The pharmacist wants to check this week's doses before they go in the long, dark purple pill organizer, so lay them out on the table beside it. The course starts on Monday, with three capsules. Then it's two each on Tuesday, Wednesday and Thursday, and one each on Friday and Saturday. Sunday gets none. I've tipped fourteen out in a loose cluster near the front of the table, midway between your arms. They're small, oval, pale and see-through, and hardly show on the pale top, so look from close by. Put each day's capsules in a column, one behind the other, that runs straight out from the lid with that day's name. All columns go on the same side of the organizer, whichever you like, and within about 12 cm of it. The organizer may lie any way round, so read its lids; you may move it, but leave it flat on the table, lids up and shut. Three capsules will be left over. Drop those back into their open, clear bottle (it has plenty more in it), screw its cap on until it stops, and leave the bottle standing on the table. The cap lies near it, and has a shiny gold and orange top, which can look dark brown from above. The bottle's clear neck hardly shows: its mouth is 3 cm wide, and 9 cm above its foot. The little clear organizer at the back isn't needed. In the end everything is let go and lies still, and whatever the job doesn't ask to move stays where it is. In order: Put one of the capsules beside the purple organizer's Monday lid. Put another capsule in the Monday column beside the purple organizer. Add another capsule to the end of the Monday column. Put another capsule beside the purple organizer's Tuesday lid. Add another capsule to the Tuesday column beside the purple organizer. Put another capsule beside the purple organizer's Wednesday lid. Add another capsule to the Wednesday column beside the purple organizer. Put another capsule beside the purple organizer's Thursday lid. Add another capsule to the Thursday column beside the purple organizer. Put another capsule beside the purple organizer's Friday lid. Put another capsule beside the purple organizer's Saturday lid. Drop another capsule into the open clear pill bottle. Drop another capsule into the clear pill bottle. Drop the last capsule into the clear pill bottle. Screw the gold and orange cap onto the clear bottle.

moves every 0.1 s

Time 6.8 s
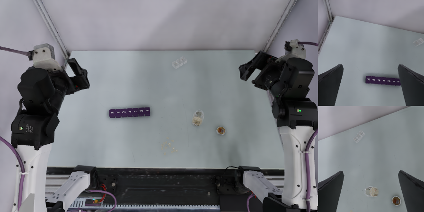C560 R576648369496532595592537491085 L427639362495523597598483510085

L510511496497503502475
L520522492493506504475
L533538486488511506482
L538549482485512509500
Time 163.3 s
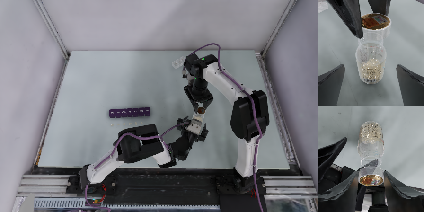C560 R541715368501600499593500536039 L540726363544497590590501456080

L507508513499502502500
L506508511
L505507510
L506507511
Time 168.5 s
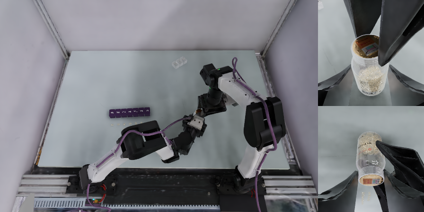C560 R545722367503600498515497401039 L543729369546498589589501454051

R493503504501507503500
R494502504501505503500
R494502505501503503500
R494502505501502503500
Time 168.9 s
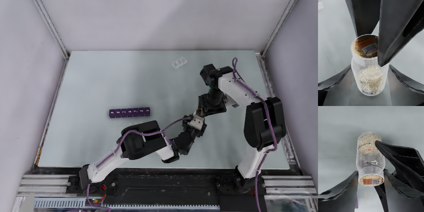C560 R545722367503600497511497401039 L543729369546498589589501454051

R494502505501502503500
R494502505502502503500
R494502505502502503500
R494502505502501503516
R494502505501501503516
R494502504501500503513
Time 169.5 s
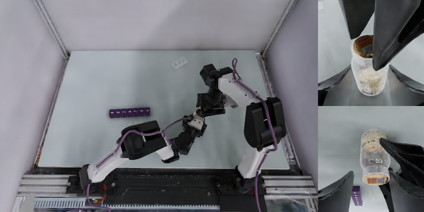C560 R543722369500600499508499400054 L543729369546498589589502454051

hold
hold
hold
hold
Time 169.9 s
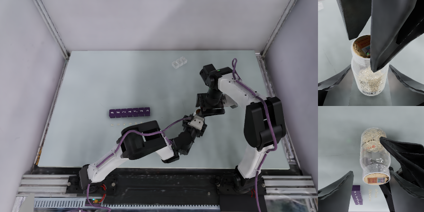C560 R542722369499600499508499400055 L543729369546498589589502454051

R501491499 L500500500499500500528
R502481499 L499500500499500500528
R503468502502498500500 L500500500499500500527
R504460502503498500500 L500494500500500496500
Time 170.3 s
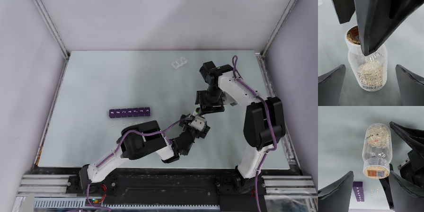C560 R541719371498600502508502400055 L542732369546502589589506454078

R509454504508498503500 L497488491501500494500
R513448507512499505500 L492485483502500494500
R514450506514499506500 L486480472501501495500
R515452508514499506500 L483471466500502494500
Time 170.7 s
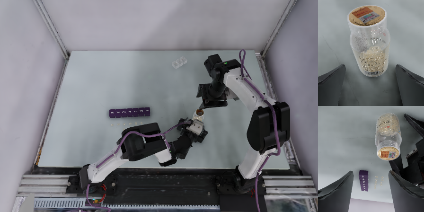C560 R542710373494599509509510401055 L540736365548505588587509452078

R511465504510499504500 L483452464497506493500
R508477502506499502500 L483441465495510493500
R506485499503499500500 L486445472493510494500
R506486499503499500500 L491457477493511496500
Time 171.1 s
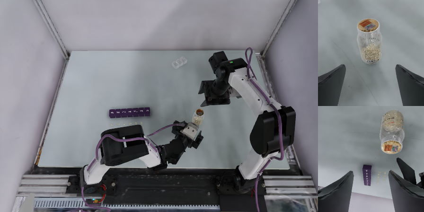C560 R543705374491599515508515402055 L534721353555507583583505444078

R506486499503499500500 L497479485494508498500
R506486499503499500500 L498498490495506501500
R506487499503499500500 L499504494497503501500
R506489499 L498501496
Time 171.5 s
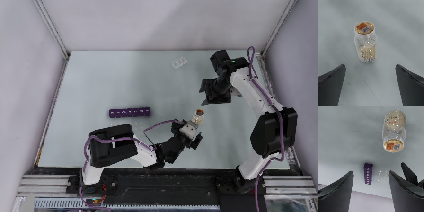C560 R544703375491598517509518402055 L533719351559511580580504440078

R504494498 L499496498
R502499498 L499494498499500497500
R500502499 L500493499500500497500
R500503500 L500492499500500497500
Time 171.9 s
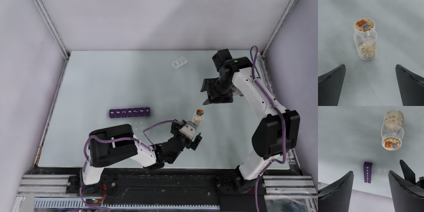C560 R545701374491598518509519402055 L533720350560513579580504440078

R500503501 L500492500501500497500
R500503501 L500492500
R500503501 L501494500
R500503501 L501495500
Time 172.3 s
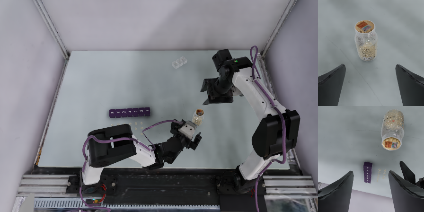C560 R545701374491598518509519402055 L532719350560512579580503440078

R500503501 L501496500
R500503501 L501497500
R500503501
R500503501
